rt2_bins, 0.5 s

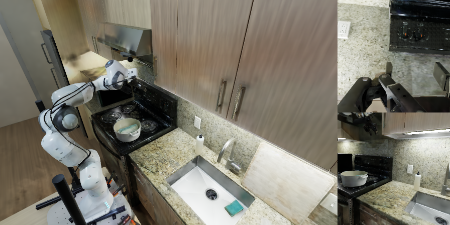R 548 282 561, 68 6 -73, -10 100 -1, 62. Camera -61 -755 1108, 54 64 -54, 77 -64 0

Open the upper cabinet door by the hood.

0 143 88 210 132 88 137 76
